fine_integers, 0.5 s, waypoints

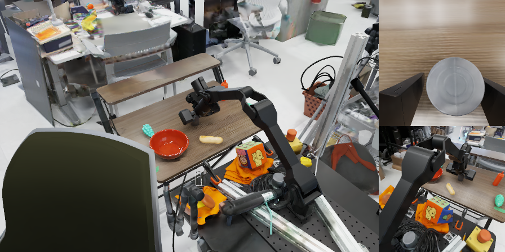R 613 18 34, 56 1 -83, 2 -100 0, 54. Camera -347 640 935, 65 -40 -64, -52 -85 0
61285,1798,3436,-29953,-291,-9136,5377

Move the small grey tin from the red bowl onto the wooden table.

58936,1721,9749,-29953,-286,-9139,8522
